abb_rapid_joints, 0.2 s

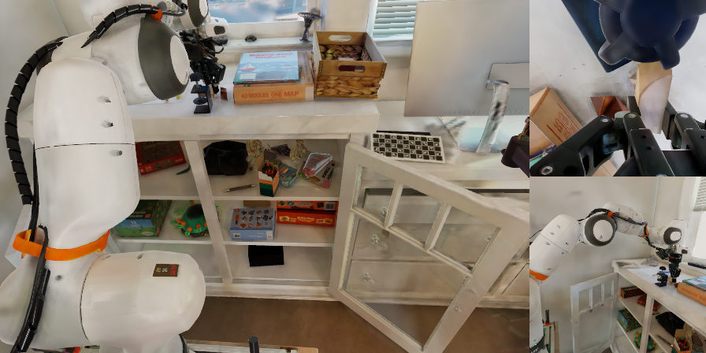R joints 9 37 -7 -65 2 108 29, 760 47 422, 9 -3 -100, 46 89 1, 23. Camera -186 -253 853, 76 12 -64, 10 -99 -7
MoveAbsJ [9.1,36.8,-7.4,-65.4,1.9,107.8,29.2], vmax, fine, tool0;
g_MoveTo 23.0;

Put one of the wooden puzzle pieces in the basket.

MoveAbsJ [8.6,35.8,-8.1,-58.4,1.7,100.3,28.5], vmax, fine, tool0;
g_MoveTo 0.0;
